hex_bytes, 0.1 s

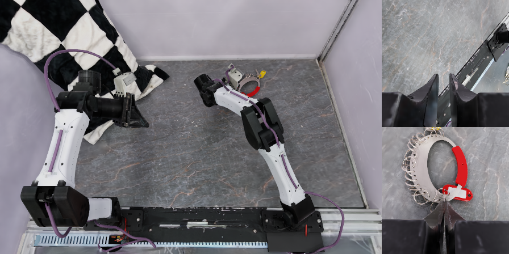R 173 923 685, 74 33 58, 62 -2 -78, 1. L -168 707 417, 77 58 28, 63 -58 -52, 13. Camera 963, -3 87 49, 100 3 0

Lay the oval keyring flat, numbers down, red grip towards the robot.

81889482B84F80E811FFF800800800800800800DD5
